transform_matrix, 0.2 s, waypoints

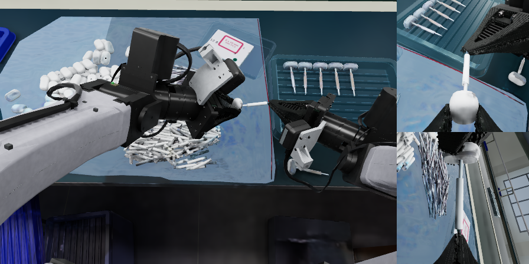R 336 -144 93, 57 81 -16, 42 -12 90, 1. L 317 -59 108, 23 -81 -54, -92 -37 16, 21. Camera 60 -10 557, 42 2 -91, 2 -100 -1
right matrix: -0.705 0.424 0.568 0.336 0.579 -0.118 0.807 -0.144 0.409 0.898 -0.162 0.093; gripper: 0.001
left matrix: 0.325 -0.917 0.232 0.317 -0.456 -0.367 -0.811 -0.059 0.829 0.158 -0.537 0.108; gripper: 0.021

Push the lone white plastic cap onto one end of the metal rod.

right matrix: -0.708 0.431 0.560 0.335 0.570 -0.120 0.813 -0.142 0.418 0.894 -0.161 0.093; gripper: 0.000
left matrix: 0.319 -0.925 0.209 0.310 -0.449 -0.341 -0.826 -0.063 0.835 0.169 -0.524 0.112; gripper: 0.040
